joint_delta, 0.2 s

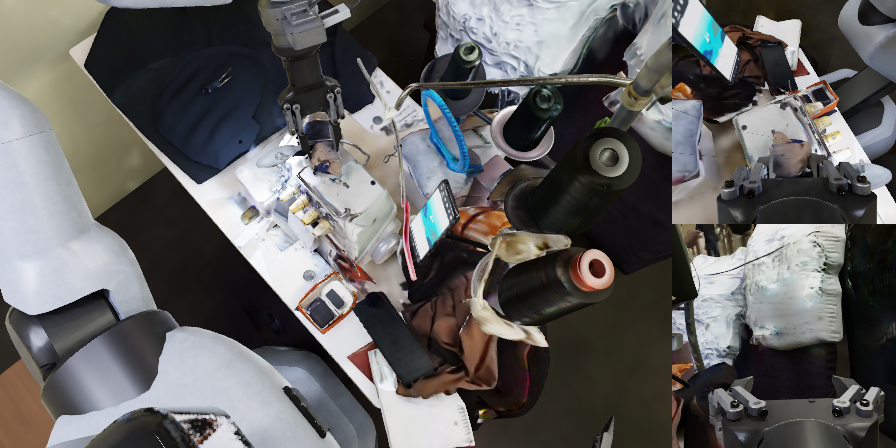R joints -98 61 71 134 41 -36 -29, 413 -319 241, 91 29 -29, 30 -96 -3, 90. L joints 87 43 -32 -96 -63 -26 68, 373 278 241, -19 -48 -86, -93 36 1, 41. Camera 138 -16 973, 22 25 -94, 75 -67 0

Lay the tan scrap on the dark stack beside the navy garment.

L506514482532473499531459
